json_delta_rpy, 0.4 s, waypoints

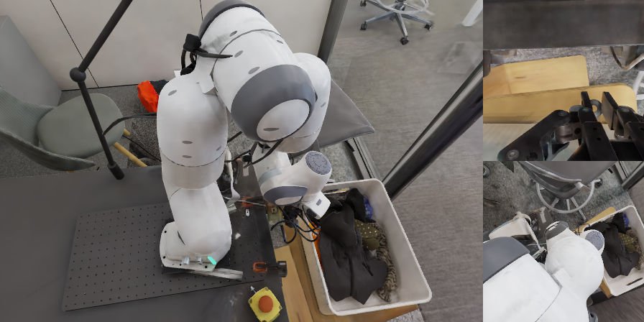R 259 72 124, -12 1 -99, -1 100 1, 18. Camera 76 -287 1028, 5 56 -83, 100 -9 0

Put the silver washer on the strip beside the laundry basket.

{"arm": {"position": {"x": 8.9, "y": 16.6, "z": -64.6}, "rotation": {"roll": -0.5, "pitch": -11.0, "yaw": 1.2}, "grip": 0.01}}
